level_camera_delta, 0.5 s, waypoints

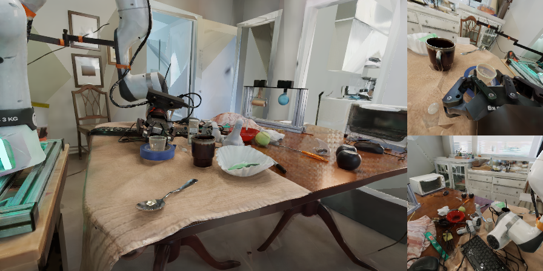R -138 177 632, 20 33 -92, -92 -25 -29, 55. Camera 236, 1 23 97, 100 -6 0

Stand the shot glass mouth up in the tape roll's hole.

R500497500500500500513
